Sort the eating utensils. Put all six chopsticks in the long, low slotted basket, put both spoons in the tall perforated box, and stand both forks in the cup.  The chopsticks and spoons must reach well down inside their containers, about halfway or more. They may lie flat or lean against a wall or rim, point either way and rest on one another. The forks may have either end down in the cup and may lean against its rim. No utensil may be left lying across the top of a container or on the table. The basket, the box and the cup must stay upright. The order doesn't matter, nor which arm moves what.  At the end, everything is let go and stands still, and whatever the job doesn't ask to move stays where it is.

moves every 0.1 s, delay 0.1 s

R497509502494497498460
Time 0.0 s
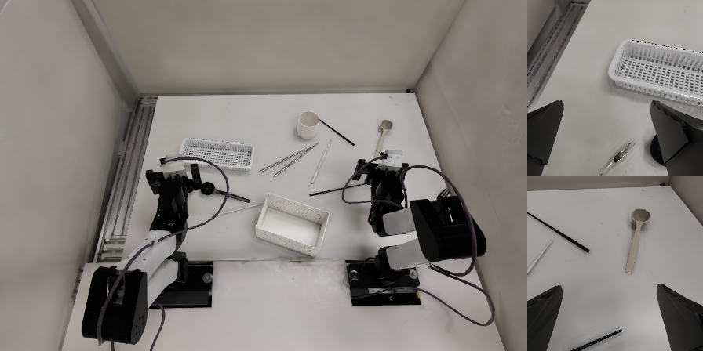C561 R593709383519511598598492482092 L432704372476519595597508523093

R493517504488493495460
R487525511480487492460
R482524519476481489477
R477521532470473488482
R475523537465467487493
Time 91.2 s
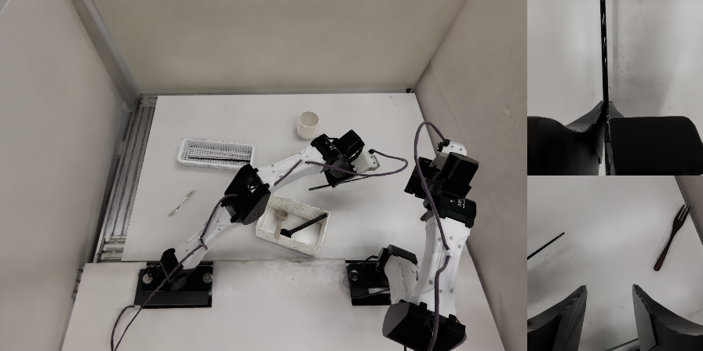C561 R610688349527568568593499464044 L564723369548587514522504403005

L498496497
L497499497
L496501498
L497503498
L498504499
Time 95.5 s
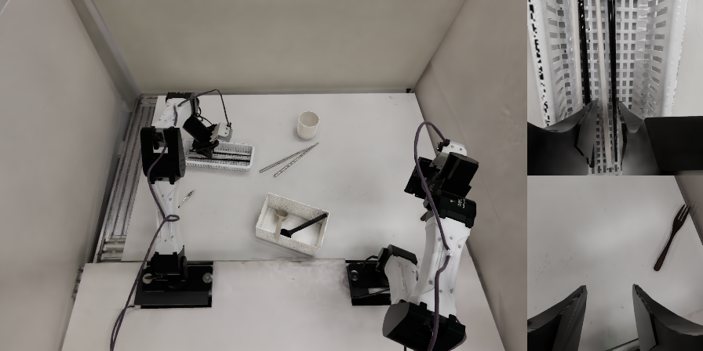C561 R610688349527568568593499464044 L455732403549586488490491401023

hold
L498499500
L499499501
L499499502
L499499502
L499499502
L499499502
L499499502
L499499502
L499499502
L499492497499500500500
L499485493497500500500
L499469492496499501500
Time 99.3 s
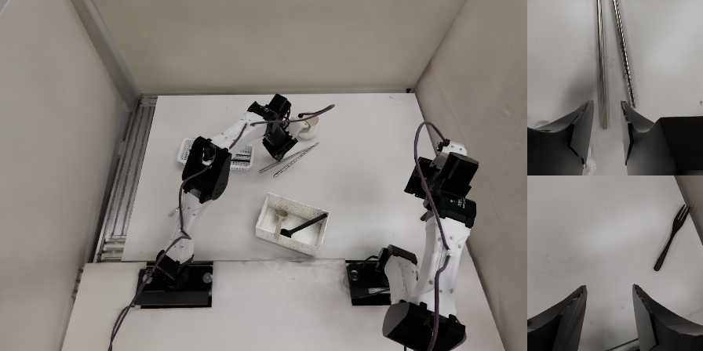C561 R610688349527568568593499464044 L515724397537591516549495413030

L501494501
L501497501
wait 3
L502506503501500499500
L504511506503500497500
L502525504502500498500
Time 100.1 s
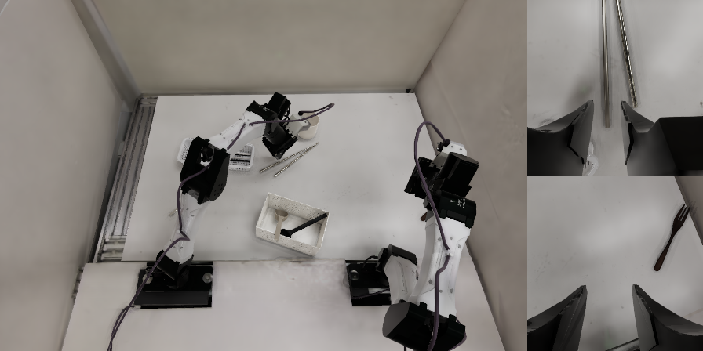C561 R610688349527568568593499464044 L516722398539590520550498413030

L499536500
L498534499500500499500
L498530499499500500500
L500522502
L500521502
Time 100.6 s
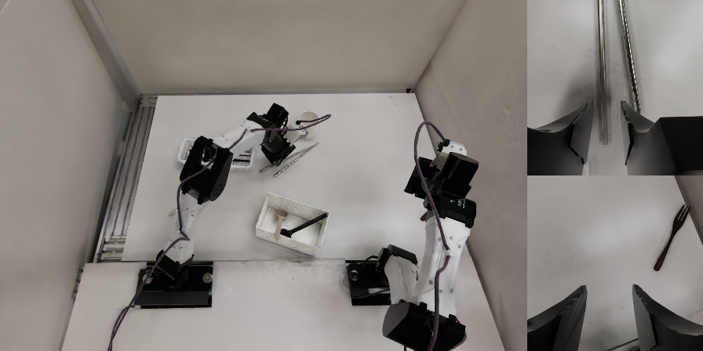C561 R610688349527568568593499464044 L515731397538590520550498413030

L498524499
L496527496496500501500
L497525496496500502500
L497524497496500501500
L497524497496500502500
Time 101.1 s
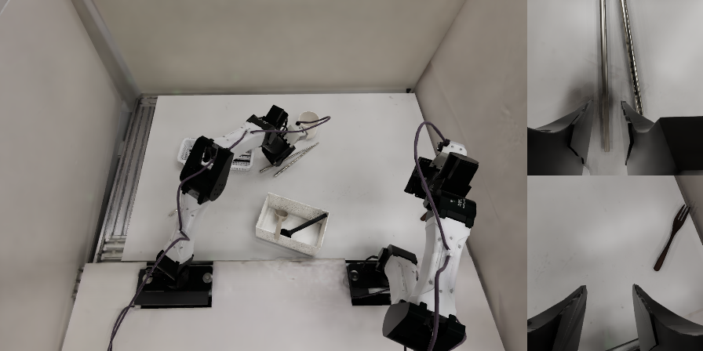C561 R610688349527568568593499464044 L515733398539589521550498413030

L497525496496500502500
L496524496496500502492
L496525496495500502492
L496525495495500502487
L496524495495500502492
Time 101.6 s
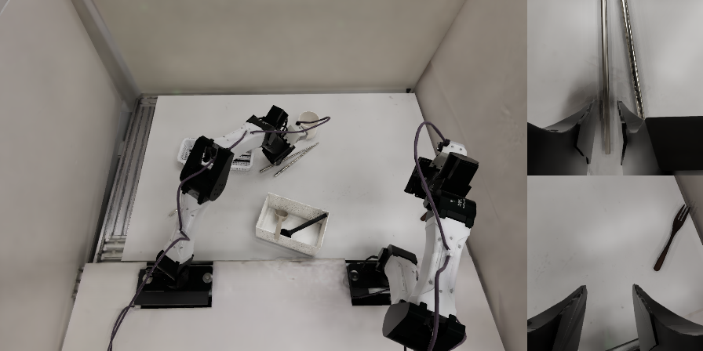C561 R610688349527568568593499464044 L515734398540589522550499413022

L496521496496500502489
L497513497497500501493
L497510496497500501487
L497510496497500501492
L496510495497501501500
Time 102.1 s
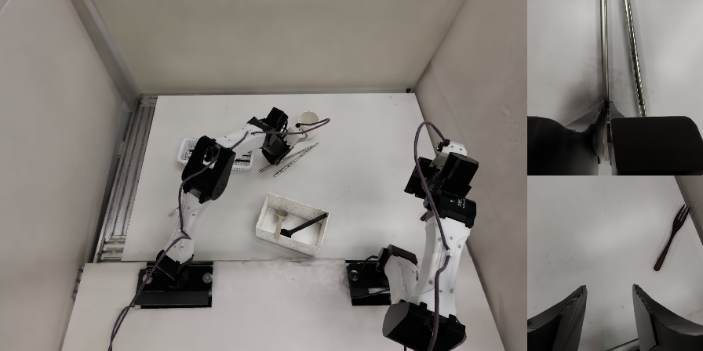C561 R610688349527568568593499464044 L515736398539590521550498413005

L497510495497501501500
L497510495497501501500
L497510495497500501496
L497510495497500501496
L497510495497500501496
L497510495497501501496
L497509495497501501496
L497509495497500501496
L497509495497500502496
L497509495497500502496
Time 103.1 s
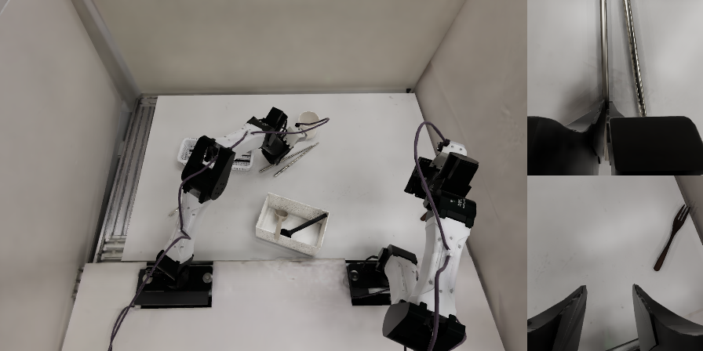C561 R610688349527568568593499464044 L515736398540589520550497413005

L497509495497500502496
L497509495497500502496
L497509495497500502496
L497509495497500502496
L497509495497500502496
L495502493496500503496
L494495490495500503496
L494484490495500504496
L494472490495500503496
L495461492496500503496
L498451498
L503448505503500498496
L506448510506500496496
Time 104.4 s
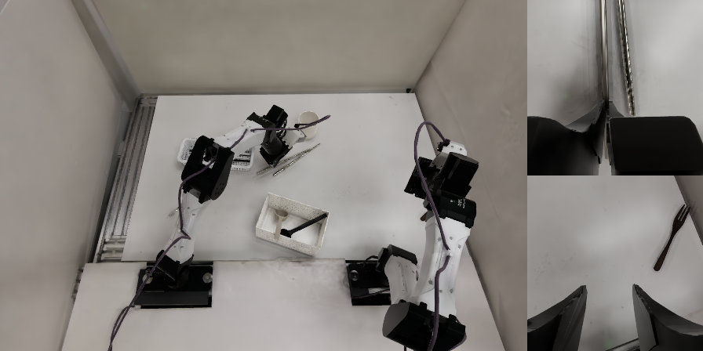C561 R610688349527568568593499464044 L512733394535593513550493414005

L506456509506500496496
L506459509507500496496
L507461510507500496496
L506463510507500496496
L507462510507500495496
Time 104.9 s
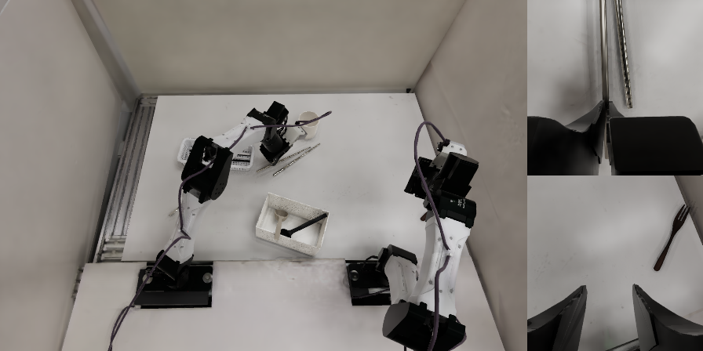C561 R610688349527568568593499464044 L512731394534593512550492414005

L507463511508500495496
L506466510507500495496
L504471507506500496496
L503479505504500497496
L501490502
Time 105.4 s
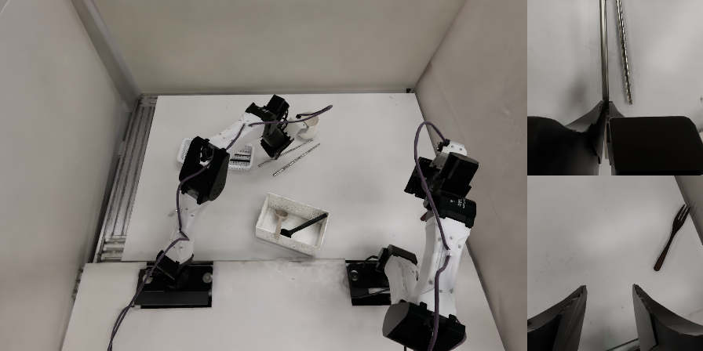C561 R610688349527568568593499464044 L514722396538591517550495414005

hold
L499506498
L499506499
L499506499
L499506499
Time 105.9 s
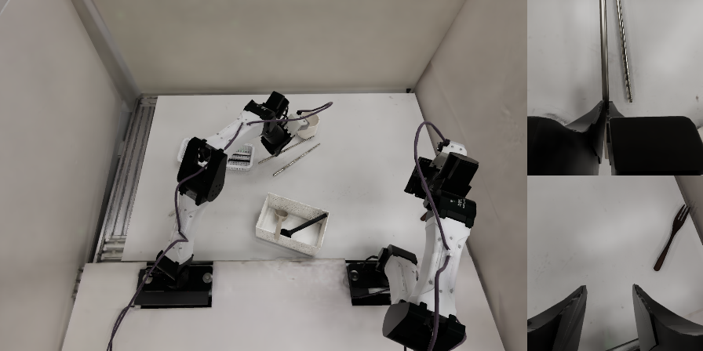C561 R610688349527568568593499464044 L514720397539590518550496414005

L500506499
L500506499
L500506499
L500506499
L500505499
L496500495498502503496
L491495491496504504496
L478484491497513507496
L467473494499521508496
L447471500501530508496
L431474502501536508496
L419481501500539505496
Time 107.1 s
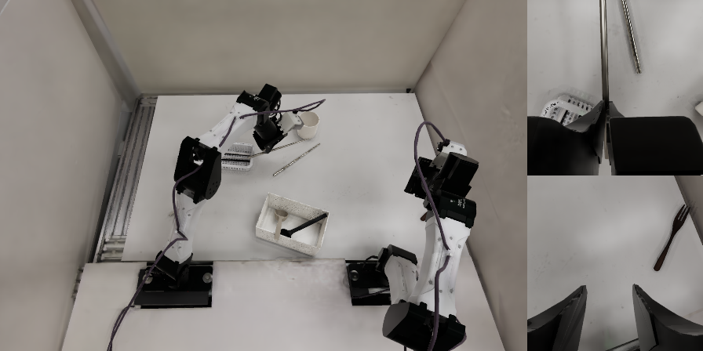C561 R610688349527568568593499464044 L501714397534594509531498405005

L415482501500541502496
L417486501501541497496
L421488501501542494496
L427500503502537492496
L432512506502532491496
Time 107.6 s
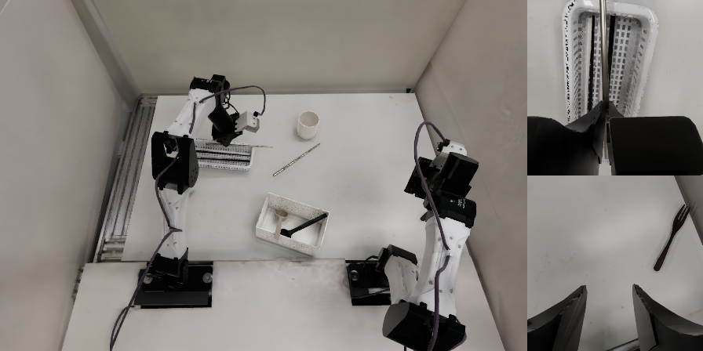C561 R610688349527568568593499464044 L468712402534594498497499400005

L452536505499521493496
L469552505496512495496
L490552498494507496496
L504548493493505497496
L507538489493503498496
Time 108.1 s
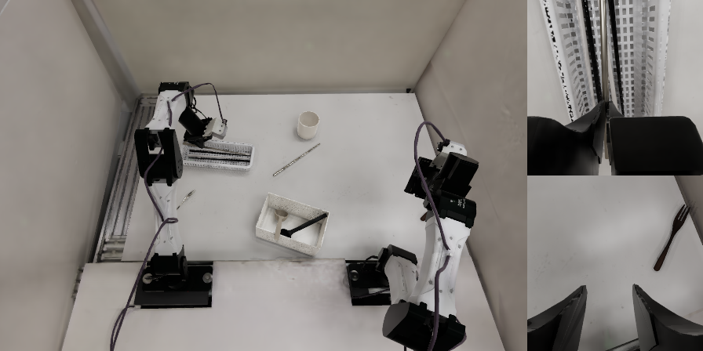C561 R610688349527568568593499464044 L448724405538592491481499402005

L507528489494502498496
L506518491495502498518
L507512492496502498518
L506510492496502498516
L506508492496502498500
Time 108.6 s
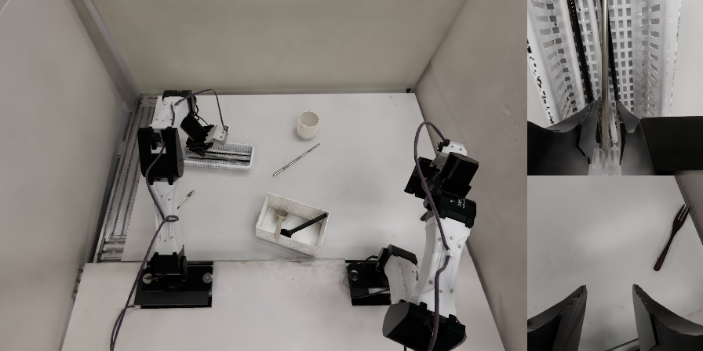C561 R610688349527568568593499464044 L449731404539591489481496402021

L506508491496502499500
L506508490496502499500
L505508491496502499500
L505506493497501499500
L504503496
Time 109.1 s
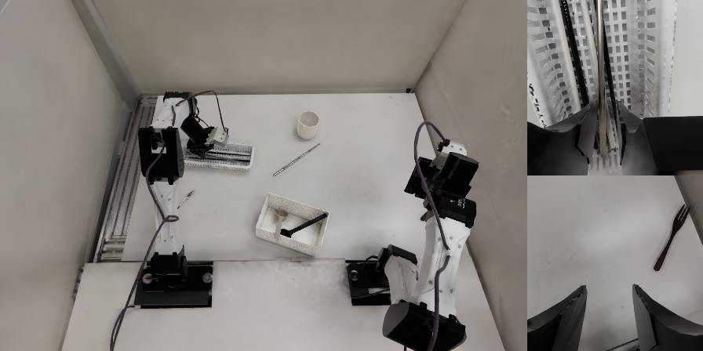C561 R610688349527568568593499464044 L450733403540591486479494402022

L502500497
L500498499
L499498499
L499498499
L499498499
L499498500
L499498500
L499498500
L499498500
L499498500
L500498500
L500491497499500500500
L500484494498500500500
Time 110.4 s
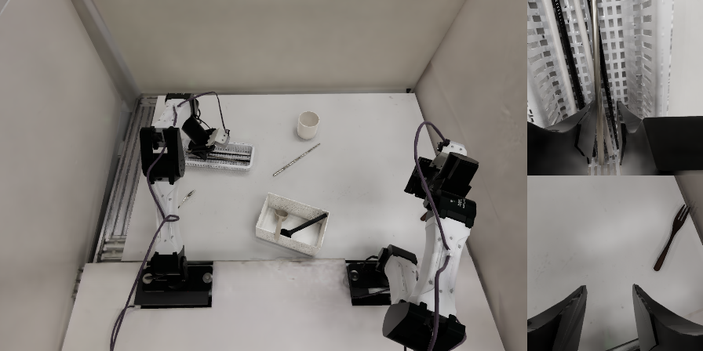C561 R610688349527568568593499464044 L450734402540590485479493402022

L499467492498499501500
L499451494
L509441503503491505510
L518436510506483509510
L543445509507474512508
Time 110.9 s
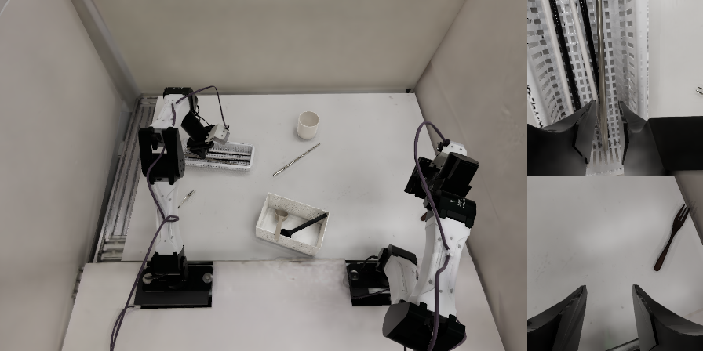C561 R610688349527568568593499464044 L451726400540590483482490402028

L563456508507469514500
L577471506508466513500
L582481509509464511500
L581488511511462507500
L580491513512460504500
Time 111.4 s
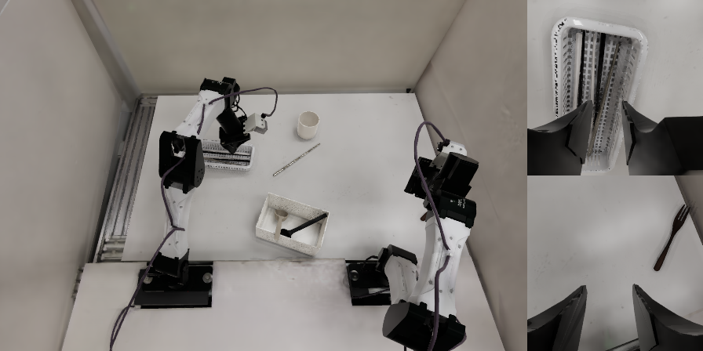C561 R610688349527568568593499464044 L480715398530595494510491401032

L582493517513460500500
L585496519513460496500
L582504519511463494500
L576512516509467493500
L562515516507473494500
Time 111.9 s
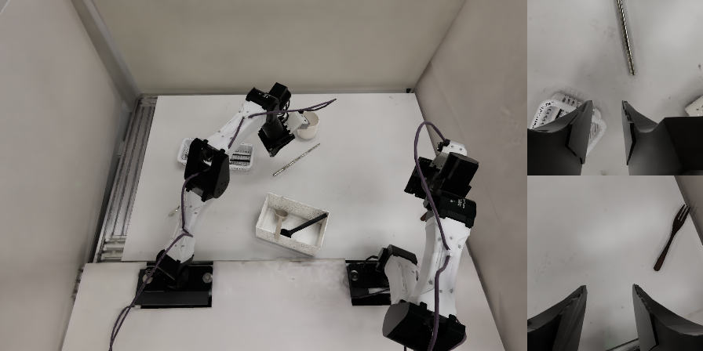C561 R610688349527568568593499464044 L515716395528595512547497412032

L551513516507479494500
L536510519508485495500
L524509519508491497500
L514504521508494498500
L511499522508495498500
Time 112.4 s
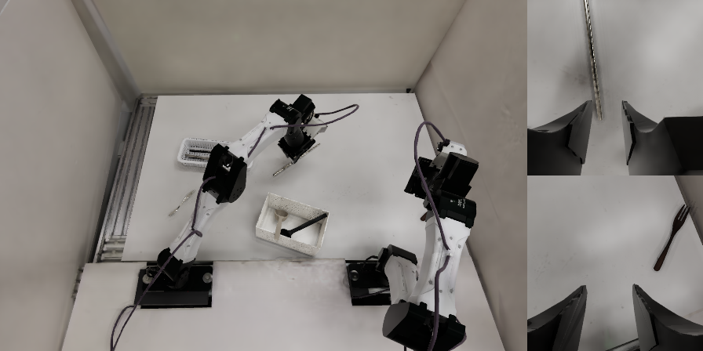C561 R610688349527568568593499464044 L527722394529595515558495419032

L508496521508496498500
L506496518508496499500
L503497516507497499500
L503498515507497500500
L504497514506497499500
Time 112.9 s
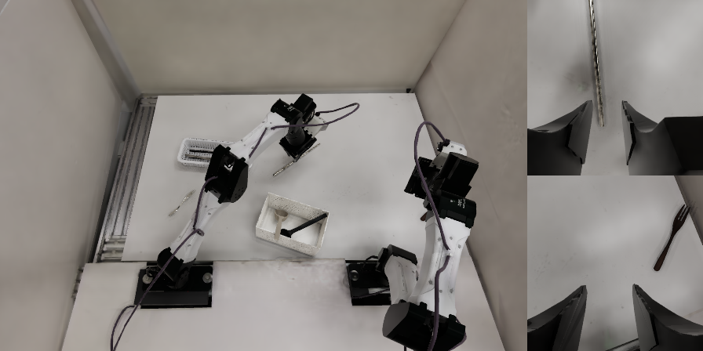C561 R610688349527568568593499464044 L529722396529594517560496420032

L504498512505498499500
L503498509504499499500
L502500504
hold
hold
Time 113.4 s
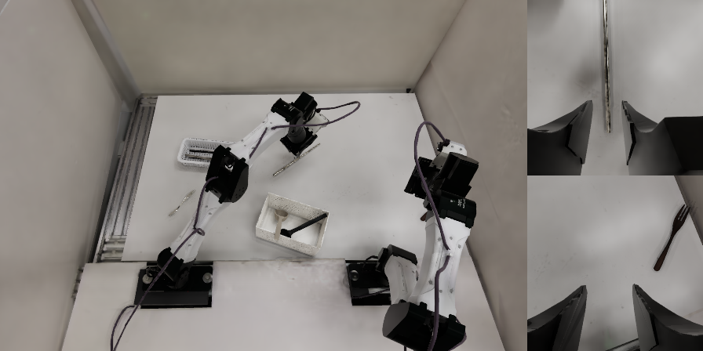C561 R610688349527568568593499464044 L529722399529593523562500421032

L500501498
L499501498
L499501498
L499501498
L499501498
L499501498
L499501498
L499501498
L502505502501500498500
L505509507504500496500
L503522505503500497500
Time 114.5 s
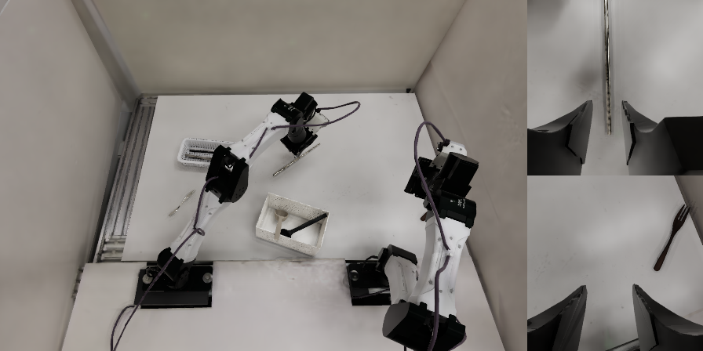C561 R610688349527568568593499464044 L529724399529593523562500421032

L502523504504500496500
L503513505505500496500
L504505505505500495500
L506498507505500495500
L504501505504500497500
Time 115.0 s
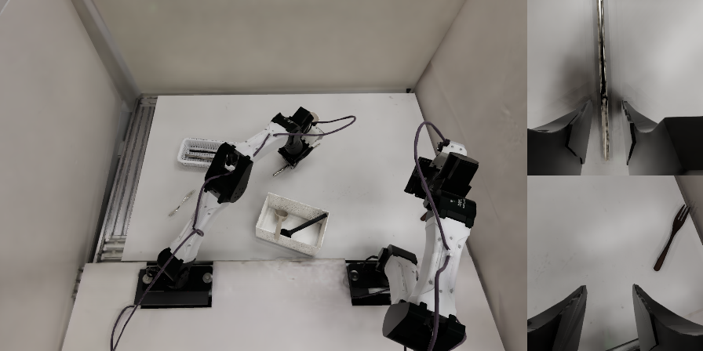C561 R610688349527568568593499464044 L528737398527594521562500421032

L503504503502500498500
L501508501
L499509501
L499510500
L499511500500500500495
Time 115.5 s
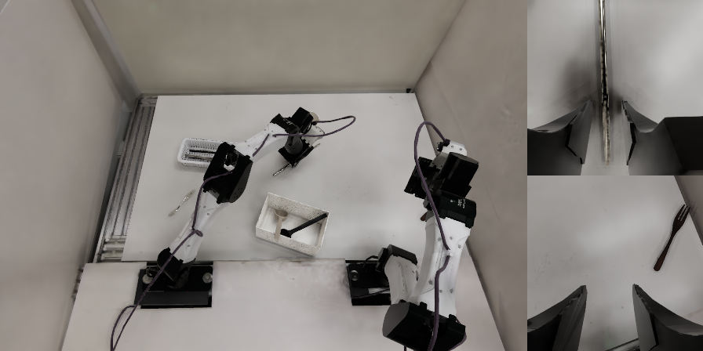C561 R610688349527568568593499464044 L528737398529593523562500421032

L500511500500500500495
L499512500500500500490
L498512500500500501494
L498512499499500501489
L497512498499500502492
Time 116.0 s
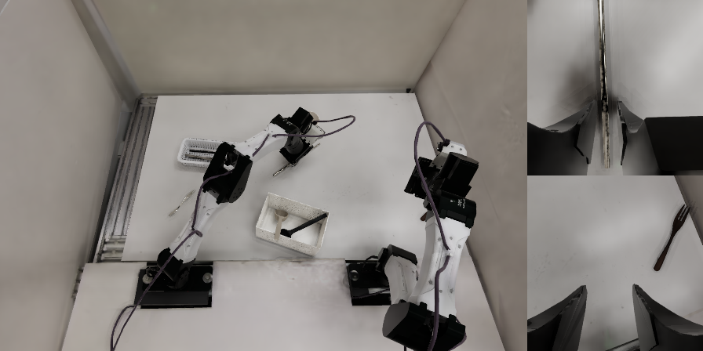C561 R610688349527568568593499464044 L529736399531592524562500421021

L496512498499500502488
L496512498499500502493
L495512498499500502487
L495512497499500503492
L495512497498500503500
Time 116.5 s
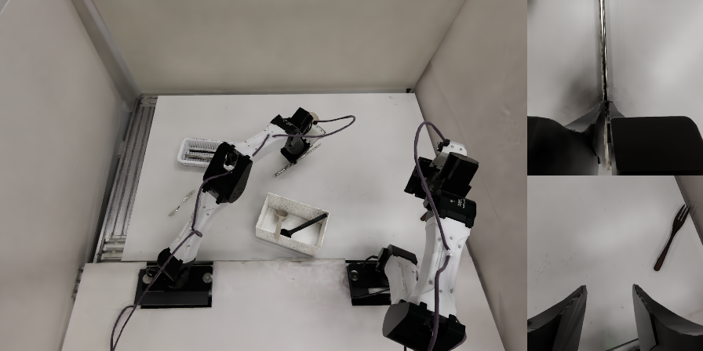C561 R610688349527568568593499464044 L530736399532591524561499421006

L495512497498500503500
L494512498498500503500
L495512497498500503496
L495512497498500503496
L495512497498500503496
L495512497498500503496
L495512497498500503496
L495512497498500503496
L495512497498500503496
L495512497498500503496
L495512497498500503496
L495512497498500503496
L495512497498500503496
L495512497498500503496
L495512497498500503496
L493505495497500504496
L491498492496500505496
L490487492496500505496
L490475491496500505496
L492464493497500504496
L496454497
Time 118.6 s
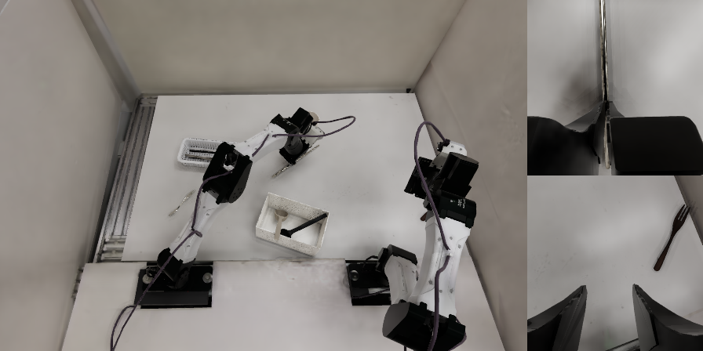C561 R610688349527568568593499464044 L528735397528594521562499421006

L502452503501500499496
L504456506503500498496
L503468503502500498496
L500478500
L500482499
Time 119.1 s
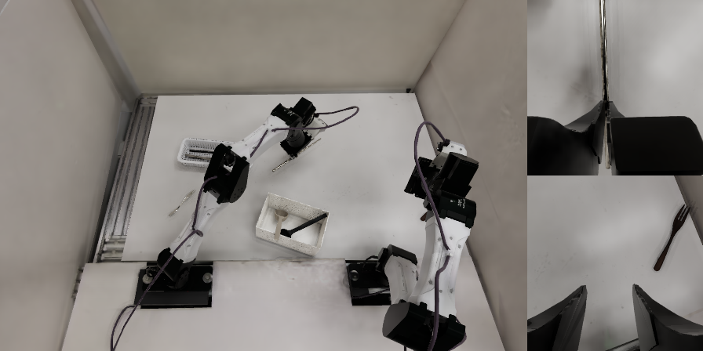C561 R610688349527568568593499464044 L529726398528593522562500421006

L501482501
L502481503502500498496
L503480503503500498496
L503482503503500498496
L502487502
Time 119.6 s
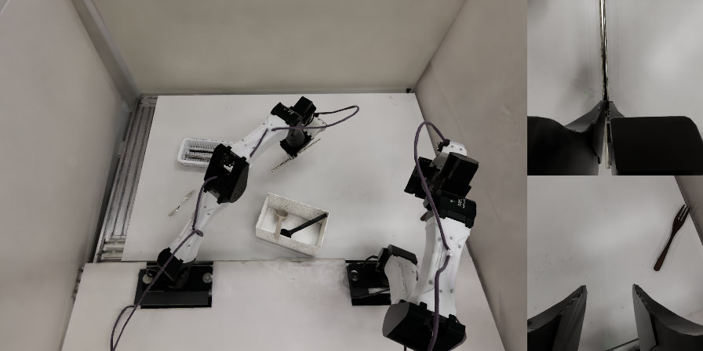C561 R610688349527568568593499464044 L529724398528593522562500421006

L500490501
L501490501
L502491501
L502492501
L501493501
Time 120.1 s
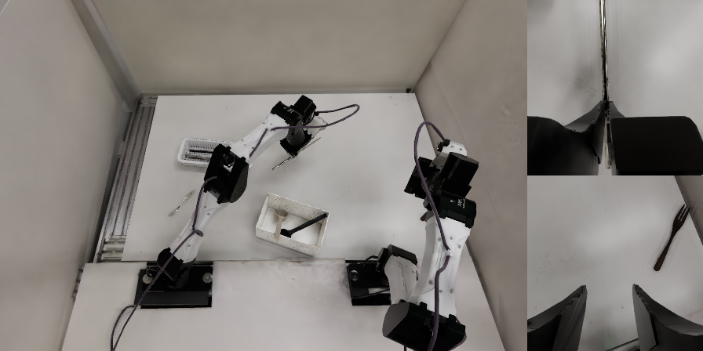C561 R610688349527568568593499464044 L528724398528593522562500421006

L501493501
L501494501
L501494501
L501494501
L501494501
L500496501
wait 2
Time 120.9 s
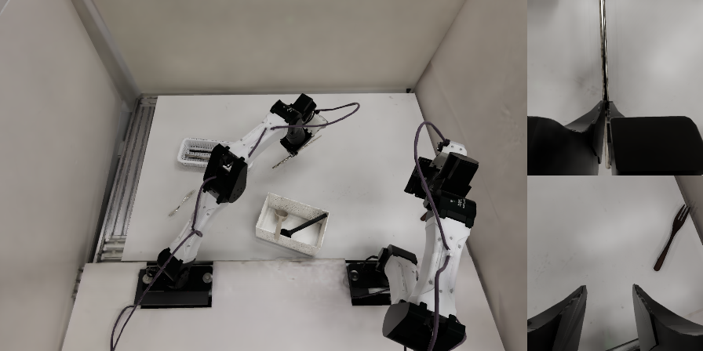C561 R610688349527568568593499464044 L529722398529593523562501422006

L500503500
L500503500
L500503500
L500503500
L500503500
L501503500
L500503500
L500503500
L497497498499502500496
L495492496499504501496
L483481497500510502496
L472471498501516503496
L450466500501523504496
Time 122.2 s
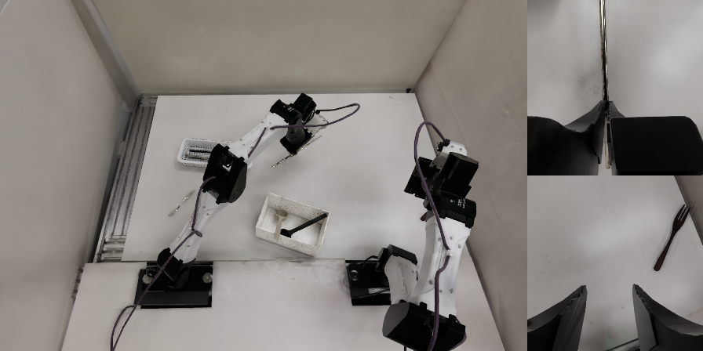C561 R610688349527568568593499464044 L527720398529593523558502419006

L433468501500528505496
L418480500498531506496
L415491500496533506496
L415501497494534504496
L419506495494535501496
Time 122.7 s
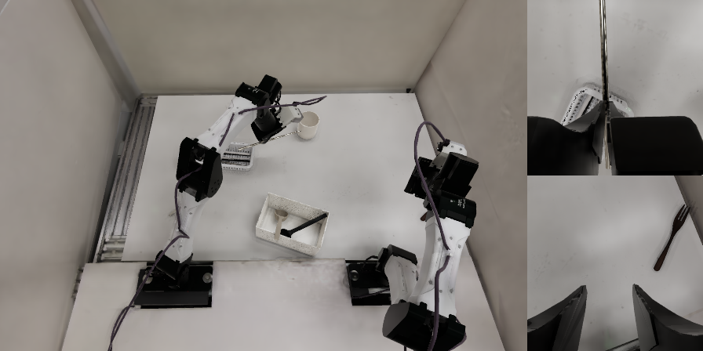C561 R610688349527568568593499464044 L500709403529594519534509406006

L421510494494534498496
L423510495496534495496
L429516499498529493496
L435523500499524492496
L455535499499515493496
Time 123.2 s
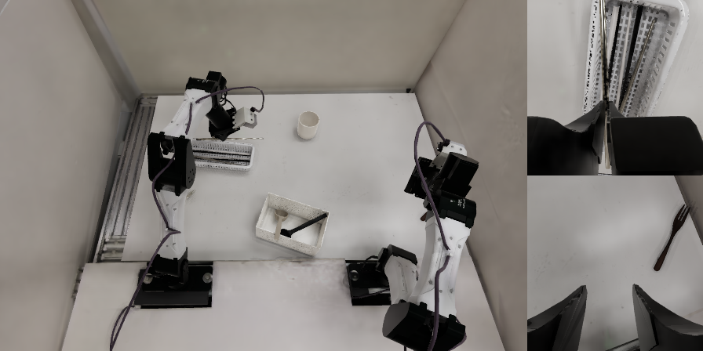C561 R610688349527568568593499464044 L466712406532594509505508400006

L474544499499508494496
L494547495497505494496
L506544494496504495496
L508536493495503495496
L508534489493502495496
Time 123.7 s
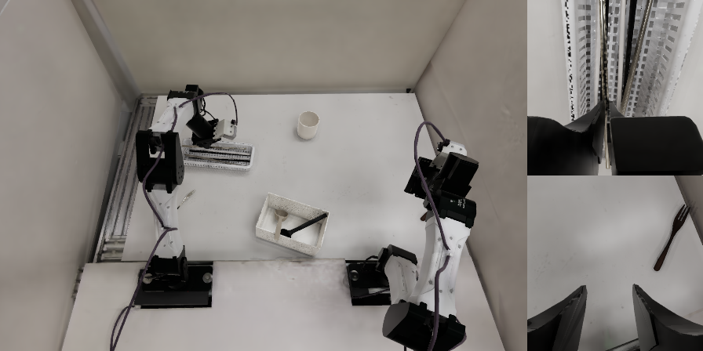C561 R610688349527568568593499464044 L453724406534594507498508400006

L507529488492501495519
L507526487491501495519
L508522488492501496516
L508521488492501496500
L507521487491501496500
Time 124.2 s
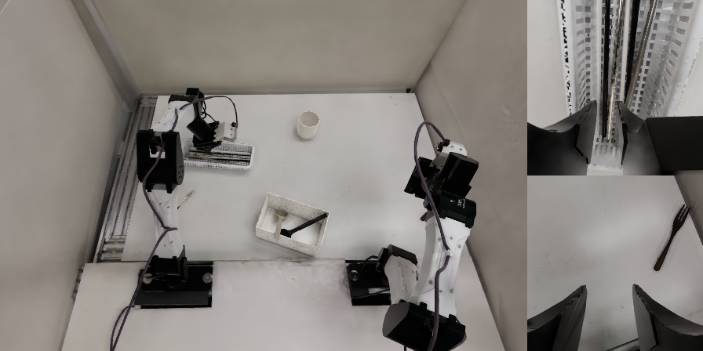C561 R610688349527568568593499464044 L453727406534594508497509400023

L506521487491501496500
L506519487492501497500
L505512490494501497500
L503503493497501498500
L501498497
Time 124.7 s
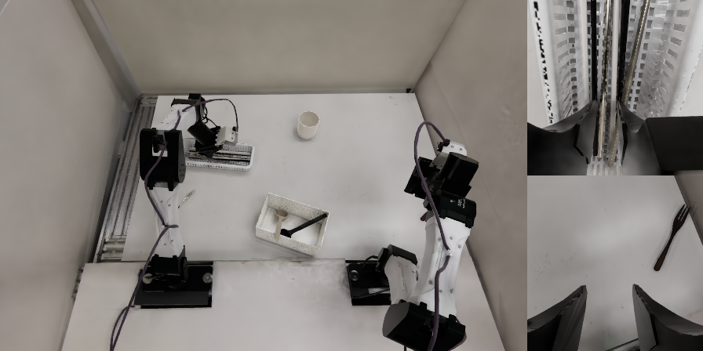C561 R610688349527568568593499464044 L455733404537593502497503400023

L500498498
L499498499
hold
hold
L499498501
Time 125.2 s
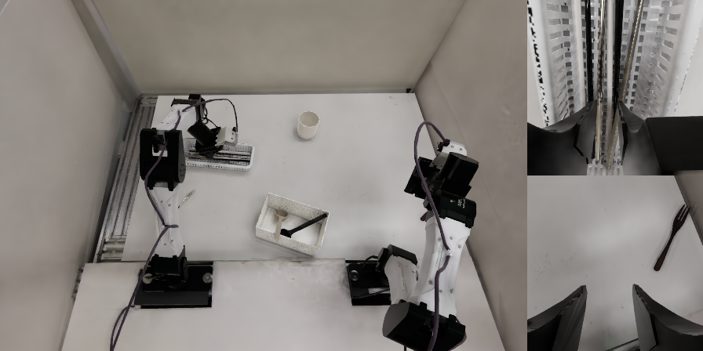C561 R610688349527568568593499464044 L455733403538592500496502400023

L500498502
L500498502
L500498502
L499498502
L499492499499499501500
L499486495497499501500
L499471494495499501500
L498459494495498502500
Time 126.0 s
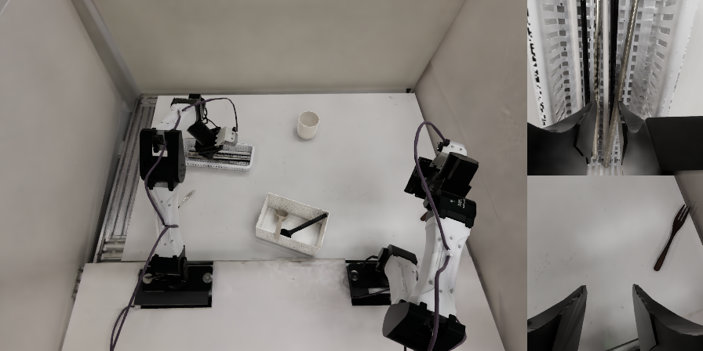C561 R610688349527568568593499464044 L455731402538592498496500400023

L492449492496489505500
L485448487495480508500
L474456473495464513512
L466456466497453518512
L462470451498446519509
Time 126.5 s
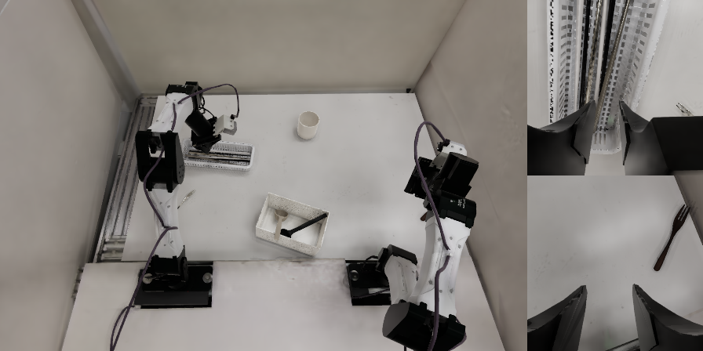C561 R610688349527568568593499464044 L452716397532595499518493402034

L460486446500442519500
L463507447500446517500
L466517453502451516500
L474521467504462513500
L479522476506471510500
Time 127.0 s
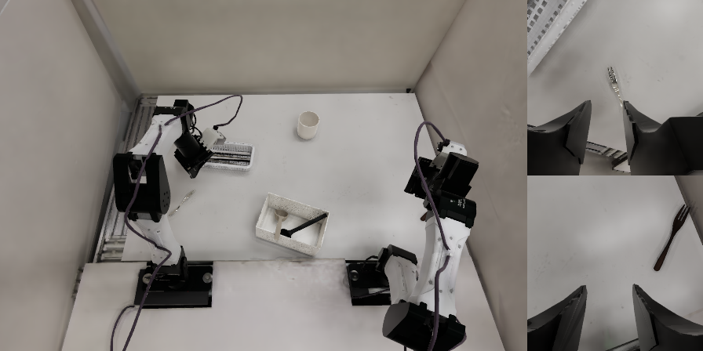C561 R610688349527568568593499464044 L442717371512599502569493427035

L485518488506482508500
L488515493505489506500
L490508502505493505500
L491503505505495504500
L492499507506496504500
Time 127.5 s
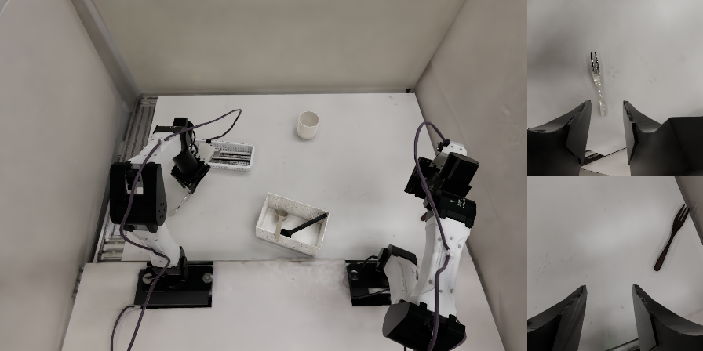C561 R610688349527568568593499464044 L440723365508600503577495436035

L492499506505497504500
L492499504505497504500
L492498504504497504500
L493498503504497503500
L494498503503498502500
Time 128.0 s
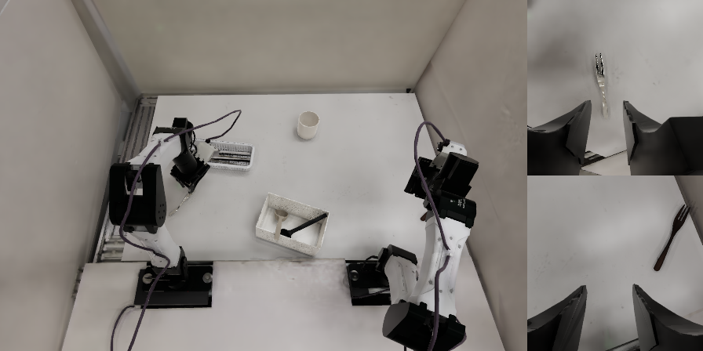C561 R610688349527568568593499464044 L439723366506600505578498437035

L497499502
hold
hold
hold
hold
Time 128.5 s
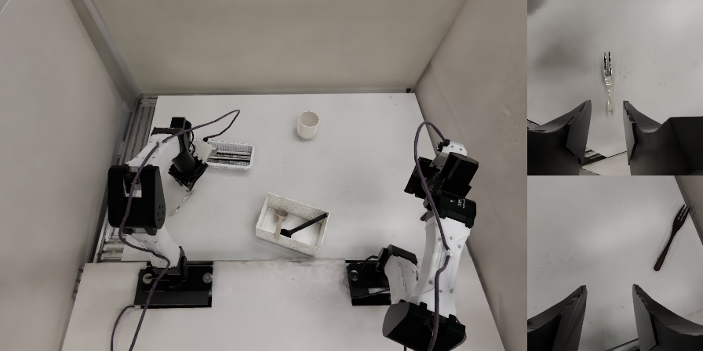C561 R610688349527568568593499464044 L438722367504600508579501439035

L501506504501500500500
L501512508503499499500
L501524509504499499500
L501535508503499499500
L500538504500499500500
L500537501498499500500
L500529501
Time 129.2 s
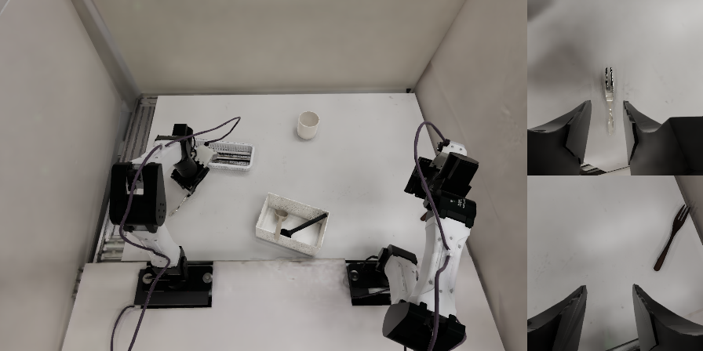C561 R610688349527568568593499464044 L438731367505599510580503440035

L500522501
L500518500498500500500
L500517498
L500516497497500500500
L500514497497500500500
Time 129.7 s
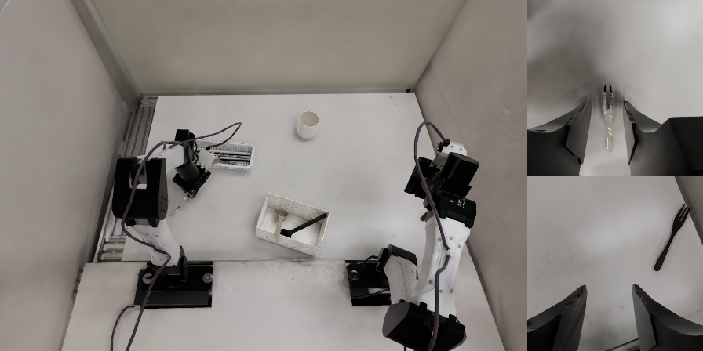C561 R610688349527568568593499464044 L438737367504599510580503440035

L500511498497500500495
L500511499498500500495
L500511499498500500491
L500511499498501500494
L500511499498501500488
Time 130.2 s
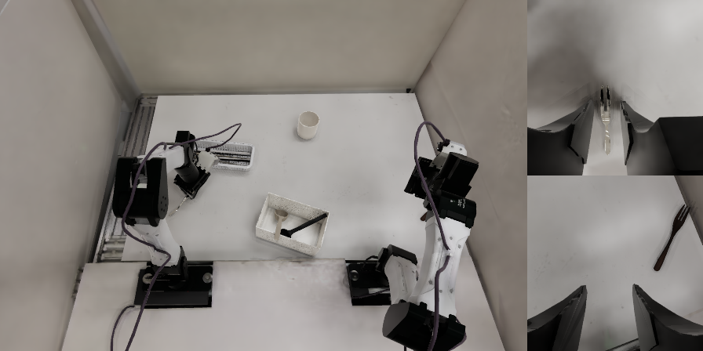C561 R610688349527568568593499464044 L438738367505599509581501441026

L499511500498501500491
L499511500498501501487
L498511502499501501492
L497511502499501501484
L497511502499501502488
